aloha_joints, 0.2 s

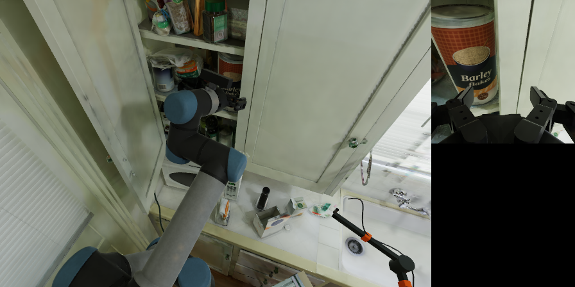R joints -233 -115 94 -132 -93 2, 287 366 830, 74 49 -45, 55 -83 0, 78. Camera -5 -200 1322, 25 60 -76, 93 -37 1
[-4.066, -2.012, 1.637, -2.301, -1.626, 0.027, 0.91]

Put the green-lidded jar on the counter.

[-4.027, -1.889, 1.313, -2.163, -1.534, -0.015, 0.92]
